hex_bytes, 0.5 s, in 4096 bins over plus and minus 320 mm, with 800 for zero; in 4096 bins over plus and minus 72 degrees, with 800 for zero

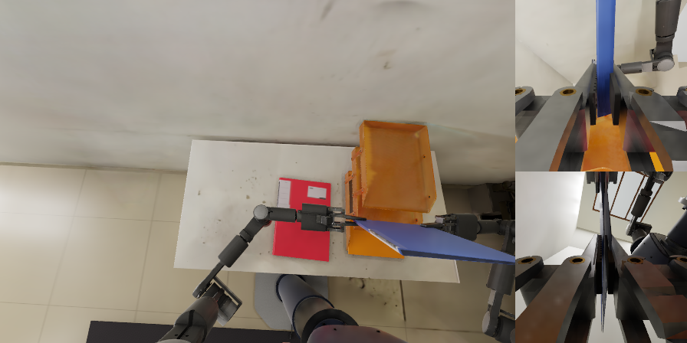R 530 787 56, -96 -29 -3, -6 29 -95, 3. L 335 809 77, 97 -19 -11, -5 28 -96, 9. Camera 1119, 0 96 29, 100 0 0

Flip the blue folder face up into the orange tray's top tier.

8577E97638BC7E7A2BFFF78281586186F7E65C6FFF
